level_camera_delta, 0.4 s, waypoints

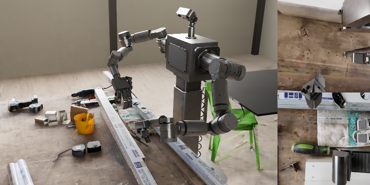R -83 772 1970, 17 95 28, 19 -31 93, 91, tips -59 -43 148, -88 -147 147, -64 -167 144, -6 -90 63. L 75 817 1489, 37 91 -20, -73 42 54, 97, tips -59 68 139, -75 157 130, -83 232 110, -11 105 33. Camera 861, 0 34 94, 100 0 0

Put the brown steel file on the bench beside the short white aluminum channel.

R500500500500500500501t500499500i501501500m501501500r500500500 L504501494499501498498t500499500i500501500m501499501r500500499
